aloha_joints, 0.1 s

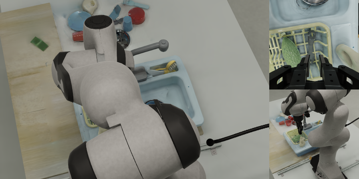R joints -19 -23 27 -160 17 128 47, 320 45 169, -17 4 -98, -98 14 17, 16. Camera -243 109 1294, 45 -12 -88, -26 -96 0
[-0.328, -0.396, 0.465, -2.784, 0.295, 2.235, 0.812, 0.19]

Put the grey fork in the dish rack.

[-0.294, -0.696, 0.380, -2.827, 0.299, 2.088, 0.738, 0.19]
